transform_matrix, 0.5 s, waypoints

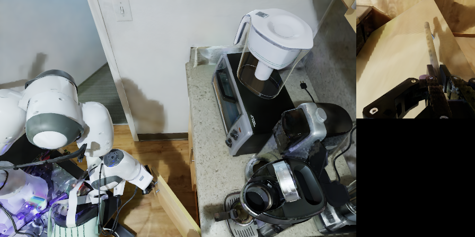R 327 -343 -188, 19 -25 -95, 78 62 -1, 13. Camera 96 -637 937, 45 29 -84, 55 -84 0
matrix: -0.593 0.782 0.190 0.327 0.742 0.623 -0.248 -0.343 -0.312 -0.006 -0.950 -0.188; gripper: 0.013

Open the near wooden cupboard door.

matrix: -0.607 0.772 0.187 0.314 0.740 0.635 -0.222 -0.333 -0.291 0.003 -0.957 -0.187; gripper: 0.000
